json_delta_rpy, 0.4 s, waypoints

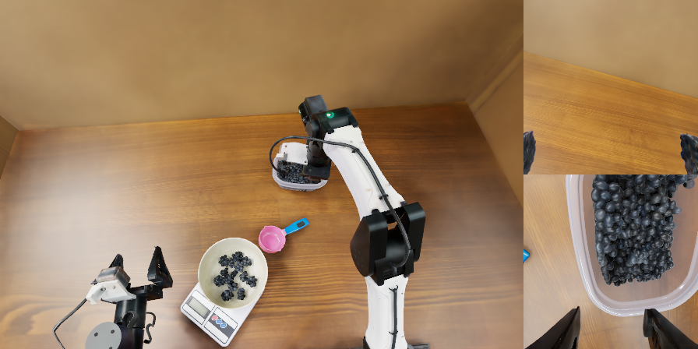R 460 -165 134, 12 -3 -99, 96 -24 13, 36. L 246 259 195, 100 3 -8, 5 -97 25, 88. Camera 71 -4 865, 47 -2 -88, -7 -100 -1

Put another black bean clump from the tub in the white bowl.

{"right": {"position": {"x": 20.4, "y": -11.6, "z": -25.2}, "rotation": {"roll": -0.2, "pitch": 0.8, "yaw": 4.7}, "grip": 0.42}, "left": {"position": {"x": 0.0, "y": -0.4, "z": 0.6}, "rotation": {"roll": 0.0, "pitch": -0.1, "yaw": -0.1}}}
